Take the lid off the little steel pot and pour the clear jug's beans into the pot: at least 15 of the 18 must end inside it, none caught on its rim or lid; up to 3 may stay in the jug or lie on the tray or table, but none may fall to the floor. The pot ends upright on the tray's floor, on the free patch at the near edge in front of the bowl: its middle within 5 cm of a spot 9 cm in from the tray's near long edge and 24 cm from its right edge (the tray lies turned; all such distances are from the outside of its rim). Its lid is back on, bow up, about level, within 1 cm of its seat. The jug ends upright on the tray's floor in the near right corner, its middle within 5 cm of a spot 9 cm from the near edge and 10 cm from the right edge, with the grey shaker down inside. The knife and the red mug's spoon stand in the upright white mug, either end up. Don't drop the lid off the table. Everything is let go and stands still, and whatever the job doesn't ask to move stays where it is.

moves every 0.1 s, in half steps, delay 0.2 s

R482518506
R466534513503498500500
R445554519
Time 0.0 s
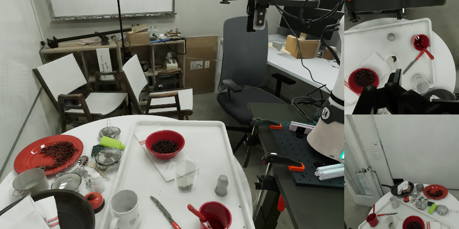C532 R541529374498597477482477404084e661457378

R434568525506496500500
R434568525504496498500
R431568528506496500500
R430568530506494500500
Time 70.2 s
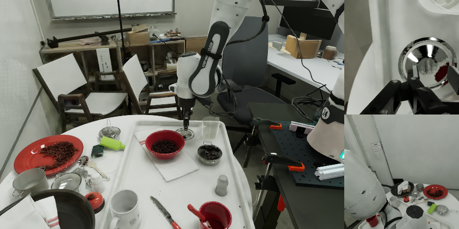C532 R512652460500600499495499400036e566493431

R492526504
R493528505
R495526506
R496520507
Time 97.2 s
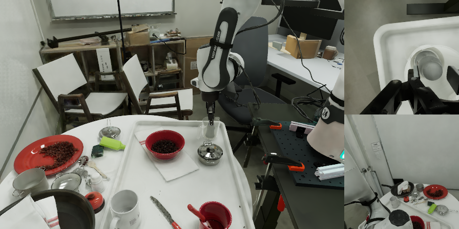C532 R541641457513599500486501401040e567476417

R498430462497496497540
R492442441497492497540
R489460420497490497540
R487472407498490499531
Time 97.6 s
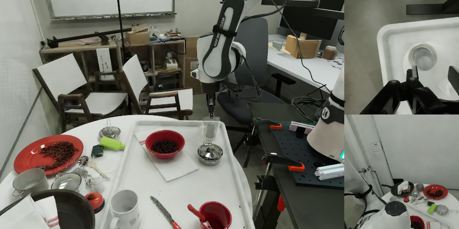C532 R540631455513599499487501401048e572469412

R487480413500492497522
R484480413500490497512
R480480415501490498500
R479480414500490500500
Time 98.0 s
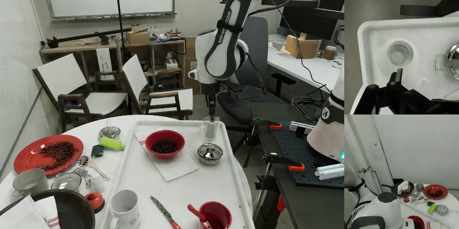C532 R538627441514599499493500400082e573464405

R485484437502492501500
R483482436502492501500
R482482432502492501500
R476482420502490501500
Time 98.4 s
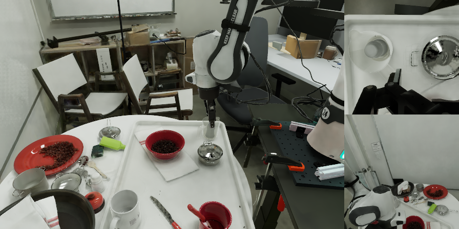C532 R535625429514599499498500400083e573462399

R481484436502492501500
R478484434502492501500
R477482431502490501500
R475482421503490500500
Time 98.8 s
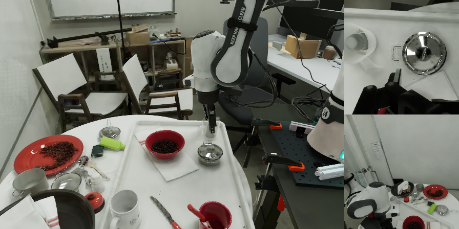C532 R533623419514599500502499400083e574460394

R479484438503492500500
R480484434501492498500
R480482431501492498500
R478480421501490498500
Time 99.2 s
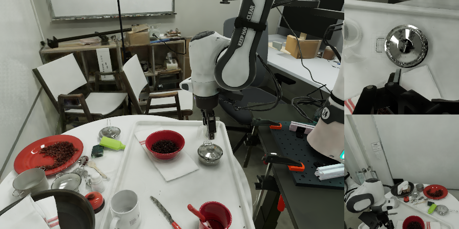C532 R529622407513599501507500400083e575459389

R482482438501492498500
R483482433501492498500
R482480432501492498500
R478480421501490498500
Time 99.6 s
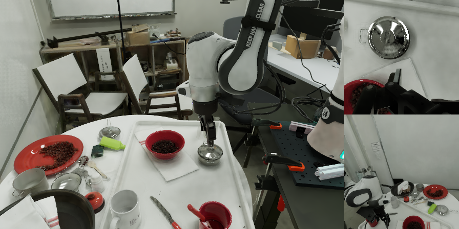C532 R526620396513599501512500401083e576458385

R482482438503492497500
R479482435503492497500
R473482433503490497500
R467480422503490497500
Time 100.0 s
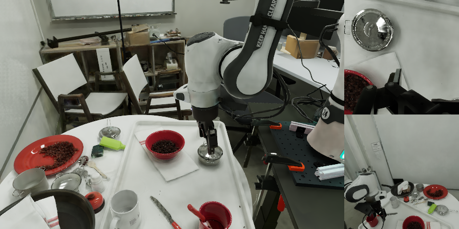C532 R525618384513599502516500401083e577457381

R471484439503492497500
R471484436503492497500
R469484432501492498500
R467482422501490498500
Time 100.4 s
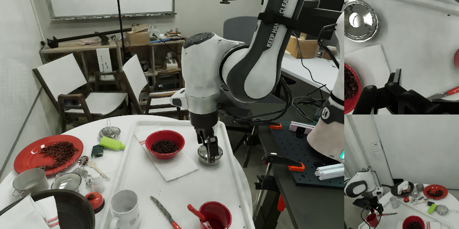C532 R522616373513599502521499402083e578456377

R471486439504492498500
R470486433504492498500
R469486429504492498500
R465486418503490497500
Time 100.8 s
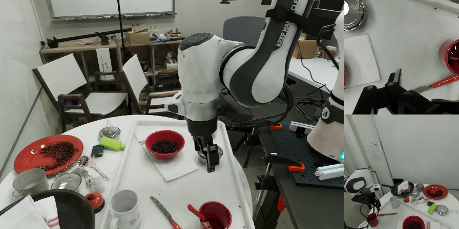C532 R519614363512599503526499403083e578456374

R469490437503492497500
R468492433503492497500
R466496435503492497500
R466498432503492497500
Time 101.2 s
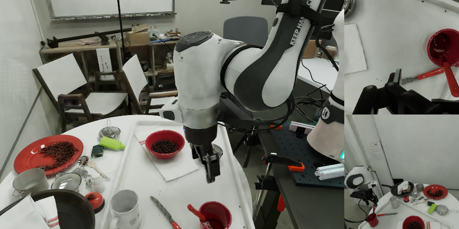C532 R517611351512599503531499405083e578456371

R470504449504494498500
R472512455505496497500
R474520462505496497500
R474522462504496495500
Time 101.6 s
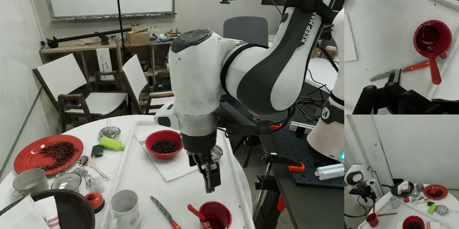C532 R514609342511599503534499406083e578457368

R474522465503496497500
R477526475
R480528483
R481530489
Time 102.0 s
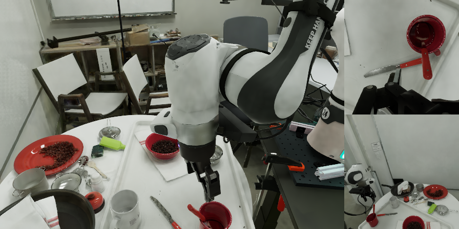C532 R513610337512599504537499407083e576458367

R481532492
R479534490
R479530490
R478524489
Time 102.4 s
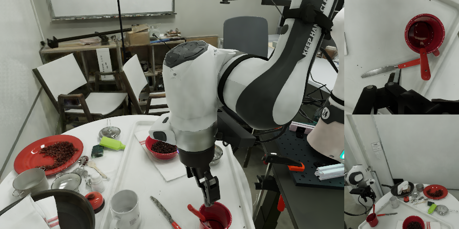C532 R513613336513599504537499407083e574460366

R477520491
R478516492
R480514493
R480514493
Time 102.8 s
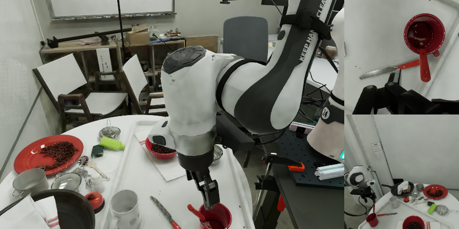C532 R513614336514599505537499407083e573461365

R482514493
R488512495
R493508496
hold
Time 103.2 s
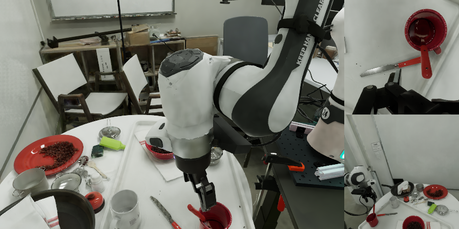C532 R511615335513599505537500407083e571462365

hold
R502496501
R503496503
R502496504
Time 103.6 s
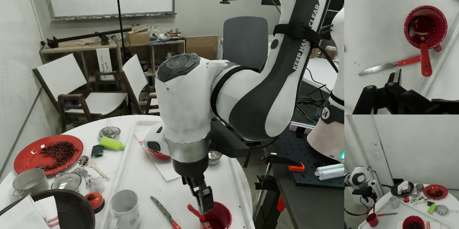C532 R510617335513599505537500407083e570463365

R503496503
R503496503
R503496503
R504496501
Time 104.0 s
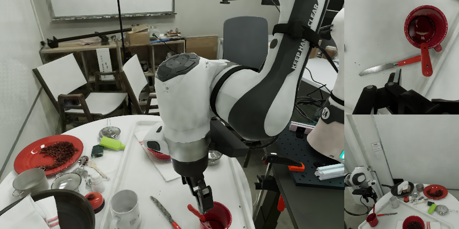C532 R510617335513599505537500407083e570463365

R504496501
R504516501500500500462
R503536503500500500462
R503538503500500500465
R503550503501502498475
R500554503501502498485
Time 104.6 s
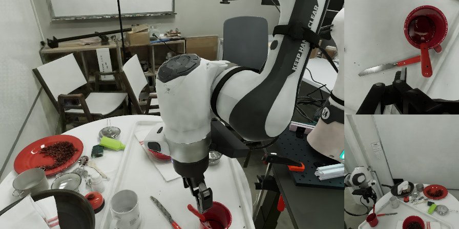C532 R511618335513599505537500407065e569464365

R496552502500502500495
R493548502
R489542501
R489538501
